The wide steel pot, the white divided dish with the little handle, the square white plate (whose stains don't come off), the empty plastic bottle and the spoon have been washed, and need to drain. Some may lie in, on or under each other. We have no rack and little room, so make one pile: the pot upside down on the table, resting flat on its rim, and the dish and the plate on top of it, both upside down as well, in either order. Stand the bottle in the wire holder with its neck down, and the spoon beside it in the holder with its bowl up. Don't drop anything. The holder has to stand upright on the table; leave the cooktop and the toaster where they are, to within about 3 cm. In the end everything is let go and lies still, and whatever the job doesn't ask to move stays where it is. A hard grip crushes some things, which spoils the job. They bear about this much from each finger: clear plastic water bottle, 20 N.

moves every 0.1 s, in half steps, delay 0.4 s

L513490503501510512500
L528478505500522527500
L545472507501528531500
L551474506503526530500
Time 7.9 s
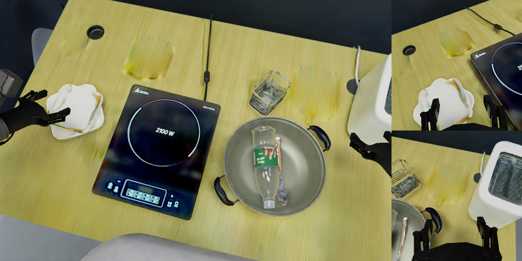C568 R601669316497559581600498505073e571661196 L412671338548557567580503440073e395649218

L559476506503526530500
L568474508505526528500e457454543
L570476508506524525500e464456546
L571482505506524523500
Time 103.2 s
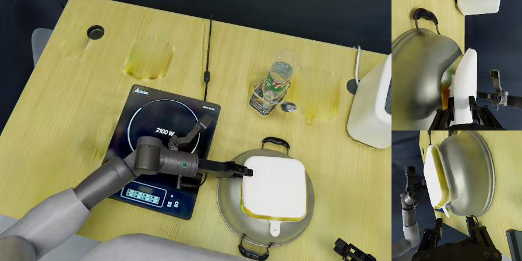C568 R580689255433538564528593474041e621585201 L532694297593537493537407497027e411659251

L490490500501500504500
L476488502
L466484502
L459468502
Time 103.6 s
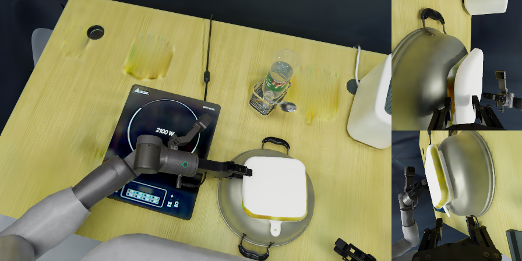C568 R580689255433538564528593474041e621585201 L531693296591541493541409497035e410658252

L457452502
L457436502
L459426502
L461412501
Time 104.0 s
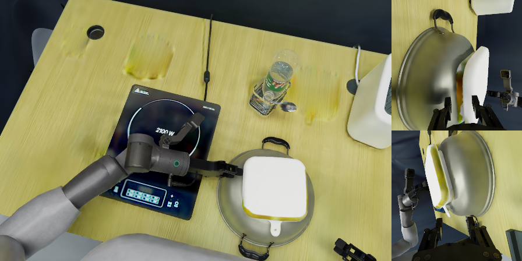C568 R580689255433538564528593474041e621585201 L523693297590544493544410497034e404655251

L463406501
L482438502
L500472500
L507484496
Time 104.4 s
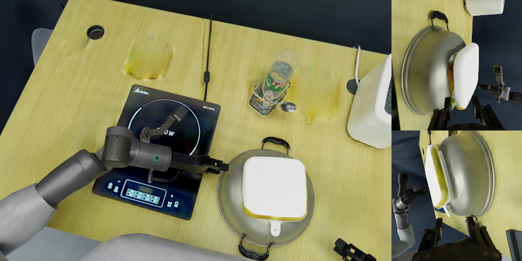C568 R580689255433538564528593474041e621585201 L513681298590544493544410497034e396649251

L507484496
L507484496
L507484496
L505488497
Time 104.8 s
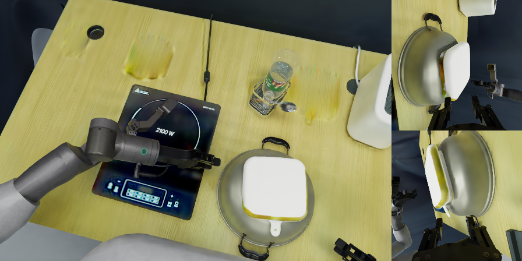C568 R580689255433538564528593474041e621585201 L510675299590544494544410496034e391645252

L504492499
L502494500
hold
hold
hold
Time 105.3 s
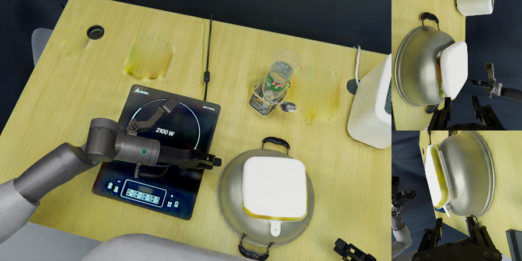C568 R580689255433538564528593474041e621585201 L511674298590542493542409496034e391645252

hold
hold
hold
hold
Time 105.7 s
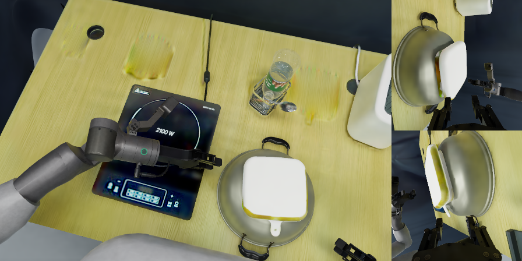C568 R580689255433538564528593474041e621585201 L511674298590542493542409496034e391645252

hold
hold
hold
hold
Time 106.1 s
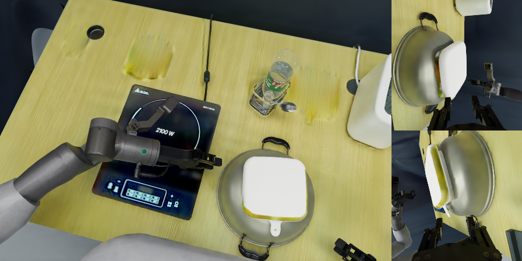C568 R580689255433538564528593474041e621585201 L511673298590542493542409496034e391645252

hold
hold
hold
hold
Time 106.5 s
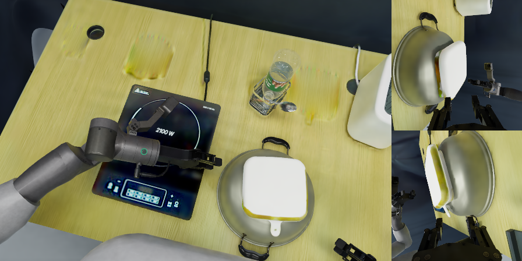C568 R580689255433538564528593474041e621585201 L511673298590542493542409496034e391645252

done
